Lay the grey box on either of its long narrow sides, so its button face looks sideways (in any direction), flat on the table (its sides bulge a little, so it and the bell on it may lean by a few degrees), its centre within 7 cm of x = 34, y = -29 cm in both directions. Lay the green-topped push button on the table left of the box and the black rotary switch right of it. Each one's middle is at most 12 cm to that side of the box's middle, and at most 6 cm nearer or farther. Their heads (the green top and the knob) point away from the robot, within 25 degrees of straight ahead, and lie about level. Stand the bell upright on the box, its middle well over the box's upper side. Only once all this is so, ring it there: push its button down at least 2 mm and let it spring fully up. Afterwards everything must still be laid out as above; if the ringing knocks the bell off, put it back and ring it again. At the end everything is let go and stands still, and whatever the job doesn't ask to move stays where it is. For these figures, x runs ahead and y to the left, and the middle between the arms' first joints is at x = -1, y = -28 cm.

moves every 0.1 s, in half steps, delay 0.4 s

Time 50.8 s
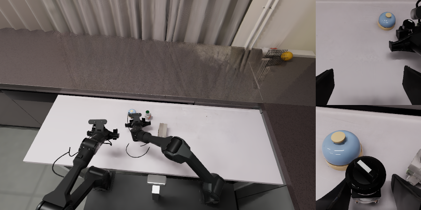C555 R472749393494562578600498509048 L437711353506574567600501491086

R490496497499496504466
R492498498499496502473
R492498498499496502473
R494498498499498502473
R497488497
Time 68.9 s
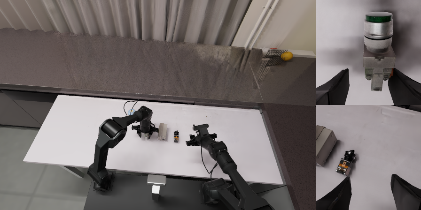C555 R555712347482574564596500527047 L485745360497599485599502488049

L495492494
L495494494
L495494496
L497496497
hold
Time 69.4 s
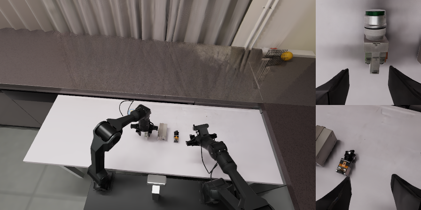C555 R555712347482574564596500527047 L485741360499599487599500489049

hold
hold
hold
L495496515505502497500
L491492529508504494500
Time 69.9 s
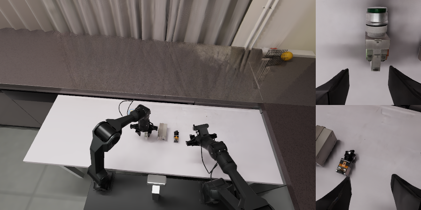C555 R555712347482574564596500527047 L484740359499599487599500489049

L474490574523508488514
L462488614536512484514
L442484649549514484519
L427480664557518487513
L414474659559518494517
L407468653559518500511
L424470621549516503510
L445470594541514503505
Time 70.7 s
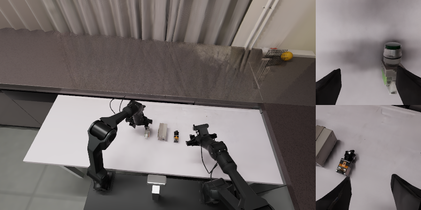C555 R555712347482574564596500527047 L472739381508599508598494484077

L476476564529510501500
L492480544521506500500
L504482533517504499500
L507482530517504499500
L507482530517504499500
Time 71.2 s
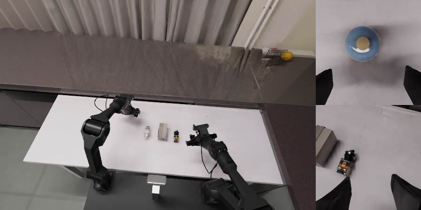C555 R555712347482574564596500527047 L458737397508596527597499476089

L507482530515504499500
L507484525513504500500
L505488518509502499500
L504490514506502500500
L504492508
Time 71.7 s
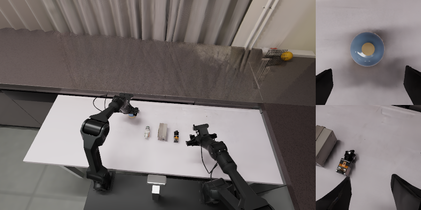C555 R555712347482574564596500527047 L458736398508595530597499476089

L503496503
hold
hold
hold
hold
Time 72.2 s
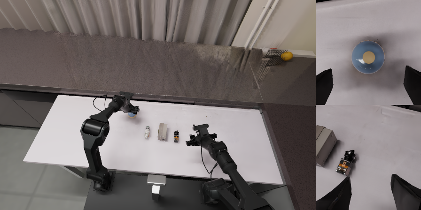C555 R555712347482574564596500527047 L458735400508594533597500475089

L501508503
L501518504
L501540511
L502566513
L501584515
L502592513
L501580511
L499566508
L499546504
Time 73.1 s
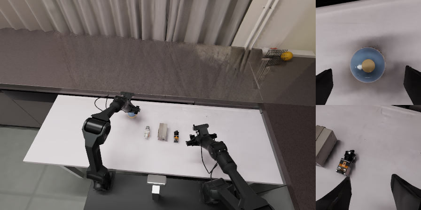C555 R555712347482574564596500527047 L460743404509593535597501474089

L498530499
L497518497
L497512497
L497512495498498499466
L497510495498498499466
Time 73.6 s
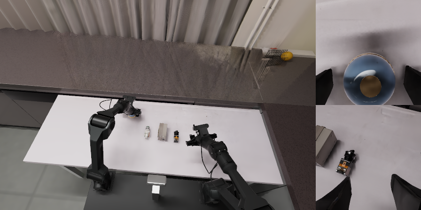C555 R555712347482574564596500527047 L460752406508594534596501474089

L497510495498498499479
L496510492498498499494
L496510492498498499494
L496510492496498499494
L496510492496498499504
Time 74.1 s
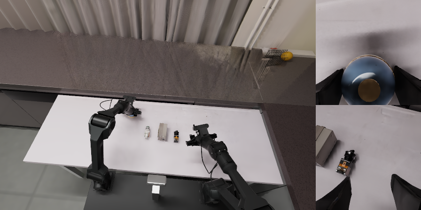C555 R555712347482574564596500527047 L460752406508593535596501474062

L496510492
L498508493
L498508493
L496508492
L496508492
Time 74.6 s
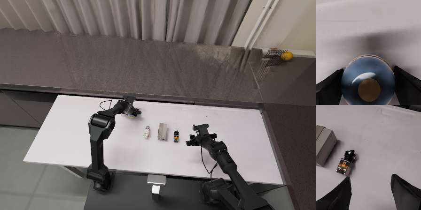C555 R555712347482574564596500527047 L460752407509593536596501474061

L498508493
L498508493
L497494495500500500490
L497480495503498499490
L512452481505498497490
L529424469508498494490
L567410442506500494490
L597406420504502493490
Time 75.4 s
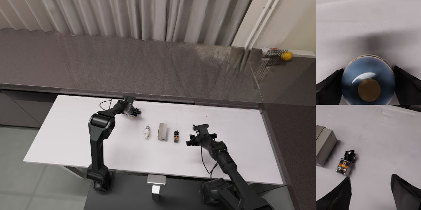C555 R555712347482574564596500527047 L460752406509593535597501474061

L617420397497500495490
L623432384495498496490
L626442383496494499490
L627448385498490499490
L626458395502486501490
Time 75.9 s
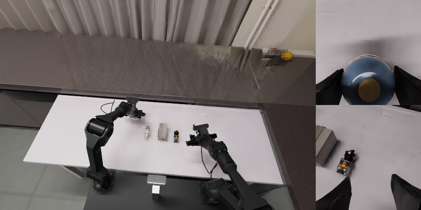C555 R555712347482574564596500527047 L476739390513593535597496476061

L625462405504484501490
L598468435508486502490
L572480458508488502490
L535488484507492504490
L510488501506496506490
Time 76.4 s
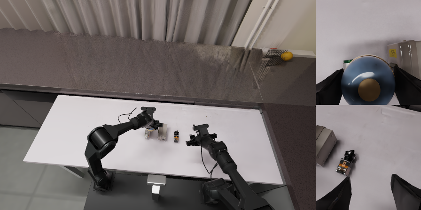C555 R555712347482574564596500527047 L500732368512594532598494482061

L499488510506500506490
L496488511506502506490
L496488511506502506490
L496488511506502506490
L498490508507502504490
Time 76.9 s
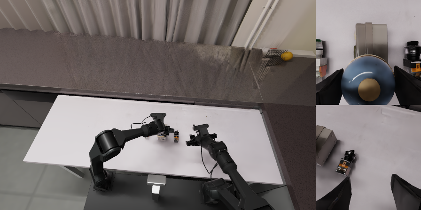C555 R555712347482574564596500527047 L510731362510594534599493488061

L499494504
L499496502
hold
hold
hold
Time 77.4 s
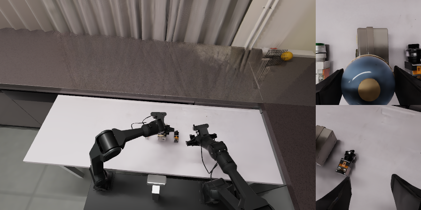C555 R555712347482574564596500527047 L510730363509593536599496486061

hold
L501502504500498500490
L501506509
L504516520497496501490
L504528528497494503490
L502532526496494505490
L498534520496494505490
L496528511496496505490
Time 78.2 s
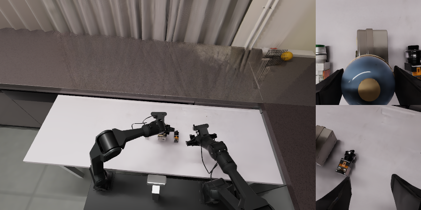C555 R555712347482574564596500527047 L510731363508593537599496487061

L496522507
L498514506
L498510506
L496510505
L497508503
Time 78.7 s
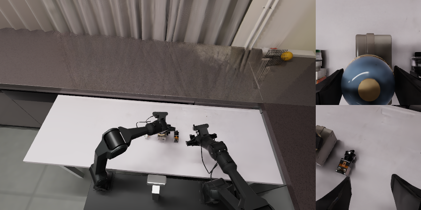C555 R555712347482574564596500527047 L511737366504594535599500489061

L497508503498498499522
L497508503498498499522
L497508503498498499514
L499506502
hold
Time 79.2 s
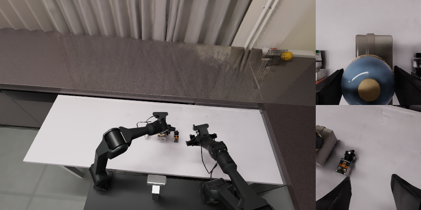C555 R555712347482574564596500527047 L511737367504594535599500489067

hold
L501492498
L501484498501500496500
L500464500504500493500
L500444500506500489500
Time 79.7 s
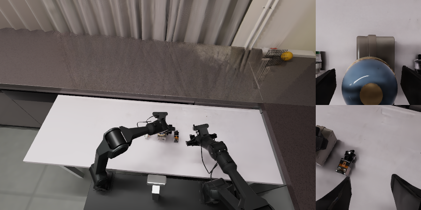C555 R555712347482574564596500527047 L511738367504594535600500490081

L498432499505500491489
L496434499501500496489
L497444497494500505479
L497454495489500509485
L496466492489502509487
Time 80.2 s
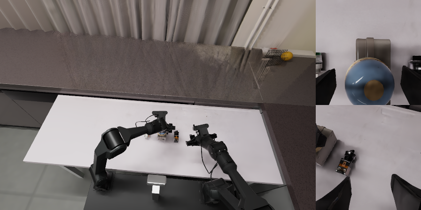C555 R555712347482574564596500527047 L511731368508593537599496491074

L494482492491502510493
L496494492494502506500
L497498495496500505500
L497498495
L497498495
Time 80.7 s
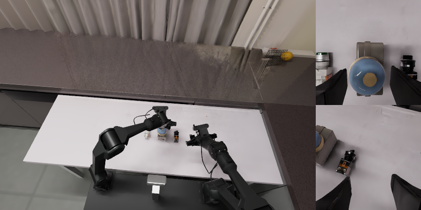C555 R555712347482574564596500527047 L511724368505594533600498490051

L497498497
hold
hold
hold
hold
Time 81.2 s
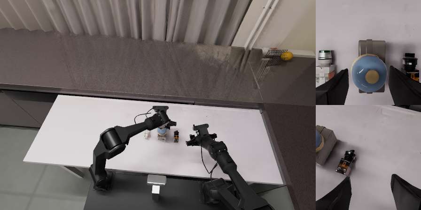C555 R555712347482574564596500527047 L511724367503595532600500491051

hold
L503504497500502500483
L506508495500500500483
L506512494500500500475
L509514492500500500482
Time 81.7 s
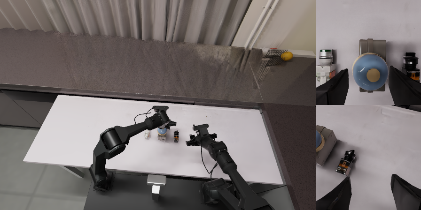C555 R555712347482574564596500527047 L511723367503595531600500490047

L511516491501500498474
L512518489501500498482
L509518492
L506516494
L504516495
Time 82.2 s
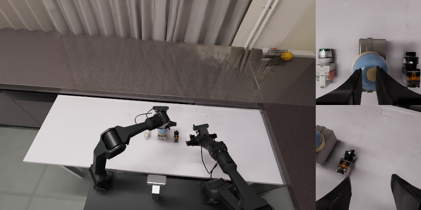C555 R555712347482574564596500527047 L511725367502595531600501491005

L501516496
L501516496
L501516496
L501518496
L499518496
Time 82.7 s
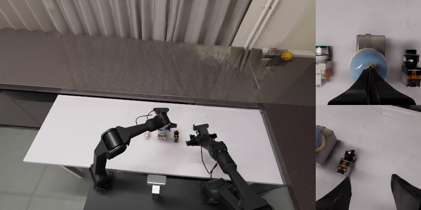C555 R555712347482574564596500527047 L511727365502595530600500491000

L497520495
L500500500500500500500
L500500500
hold
L498504499
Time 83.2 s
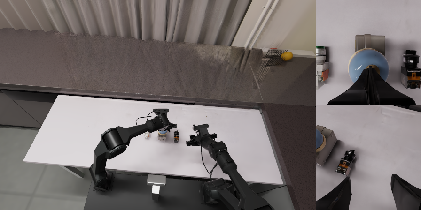C555 R555712347482574564596500527047 L512728366504595531600498491000

L498490499501500496500
L500472500504500493500
L498442499509500486500
L497412497513500479500
L485398487514500477515
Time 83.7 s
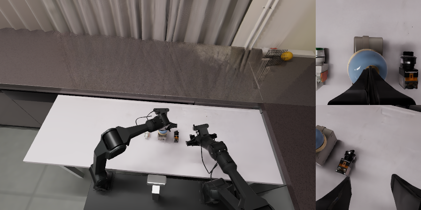C555 R555712347482574564596500527047 L513727366505595532600498491000

L475398479514502477515
L460414466510502480536
L453428458509504484526
L461452464507504490538
L477472474504504493526
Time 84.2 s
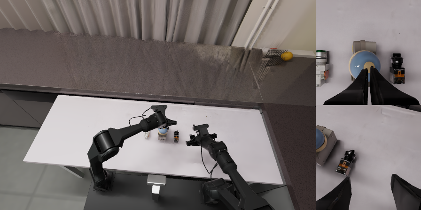C555 R555712347482574564596500527047 L511713365515591538599488491014

L491486482504504495513
L494492486503504497500
L495494488503504497500
L497494489503504497500
L497494489503504497500
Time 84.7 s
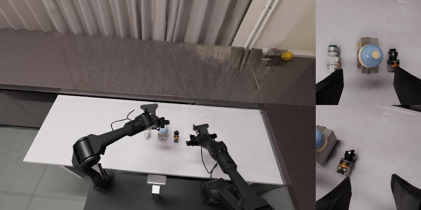C555 R555712347482574564596500527047 L502702358521589541598481490064

L502496492503504497500
L505498497
L508500501
L508502501
L508502501
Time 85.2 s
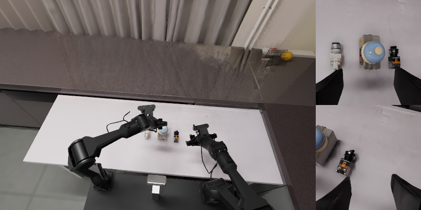C555 R555712347482574564596500527047 L500701356523588542597480489064

L508502501
L510500501
L510500501
L508500502
L504500501
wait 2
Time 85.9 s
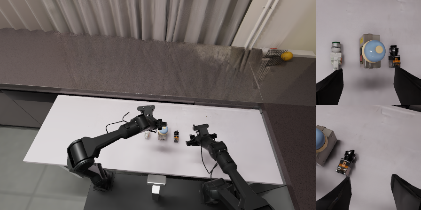C555 R555712347482574564596500527047 L500701356523588542597480488064

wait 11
L509512505497500503505
L516522509495500509505
L534552517492498518513
L547574523487496527511
L547596525487494534515
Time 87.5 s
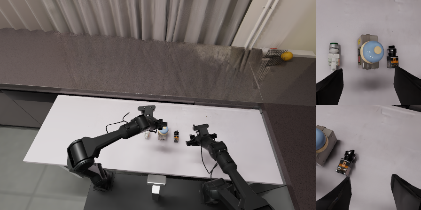C555 R555712347482574564596500527047 L501702356523588542597480487067

L538604525487492534510
L522600522490492524507
L510590522493494517500
L503576522498494508500
L500566525
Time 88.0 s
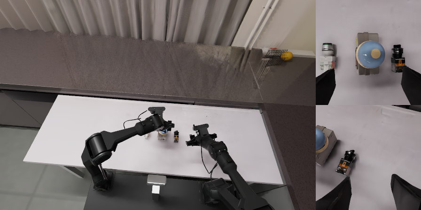C555 R555712347482574564596500527047 L511717361509593536599495488087

L493554521
L488544519
L487526515
L486512510
L486502506
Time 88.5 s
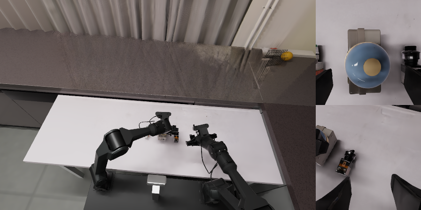C555 R555712347482574564596500527047 L514735364503594534599501488089

L484496503
L485494501497494501466
L485494501497494501466
L485494501497494501479
L485494500497496501493
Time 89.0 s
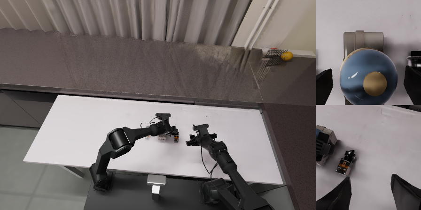C555 R555712347482574564596500527047 L514739366503594534599501488089

L488496498497496501493
L490496497497496501493
L493494496
L495490496
L492486498501498498490
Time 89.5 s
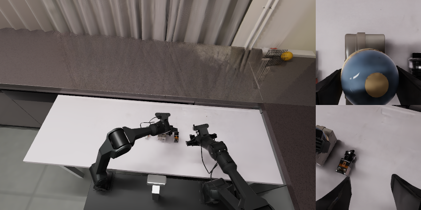C555 R555712347482574564596500527047 L513739367503594534599501490063

L490482499
L491482501
L493484502
L497490501
L500494500
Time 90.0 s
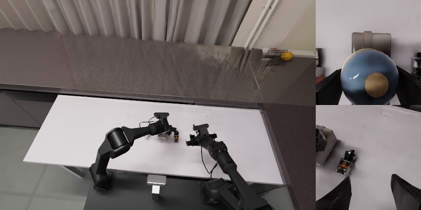C555 R555712347482574564596500527047 L511738366501594533600502491063

L504494499
L504494499
L504494499
L504494499
L504496499
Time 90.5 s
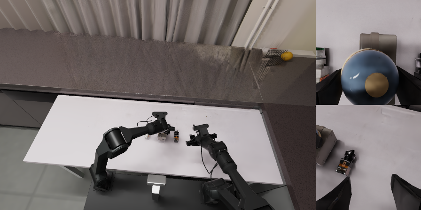C555 R555712347482574564596500527047 L510736366501594534600501492063

L504498501
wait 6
L504500501501498496490
L506500500501500492490
L509502499500500485490
L511504497500500481490
L509506499498500479490
L511508499498500479490
L509510499499500485490
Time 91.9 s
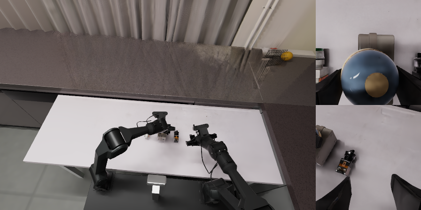C555 R555712347482574564596500527047 L511736366506594534600497491063

L509512499499500491490
L507508498
L504508499
L504508499
L505508497
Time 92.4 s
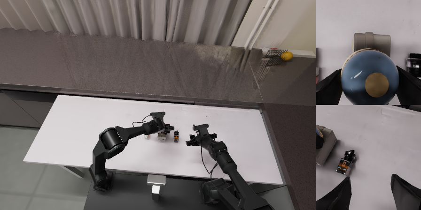C555 R555712347482574564596500527047 L511737366514593533599488493063

L505508497501502498520
L505508497501502498520
L503506499500500500513
L500504500
L500504500
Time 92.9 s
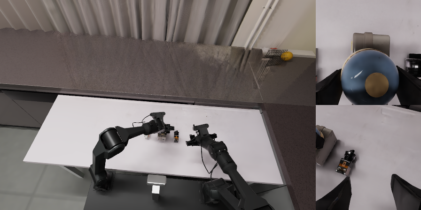C555 R555712347482574564596500527047 L512737366514593533599487493068

L498504499
L500496500501500498500
L500486500
L500464500504500493500
L499442502507500490500
L497432501506502495490
L495434503503502505490
L491446501498502520479
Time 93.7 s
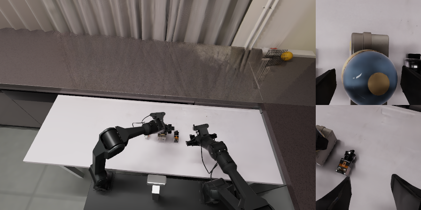C555 R555712347482574564596500527047 L512737366516593534599486492081

L487454500493502527484
L489470496491502527486
L490488491490504524493
L493496489493504517500
L495500490495502509500
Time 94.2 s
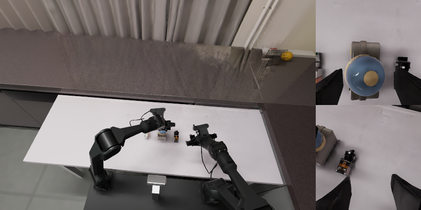C555 R555712347482574564596500527047 L512725368513593536599489492057

L496500492496502505500
L498500493
L497498495
L497498495
L499500496
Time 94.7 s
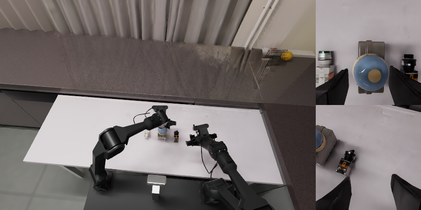C555 R555712347482574564596500527047 L511723368505595532600498491051

hold
hold
hold
hold
hold
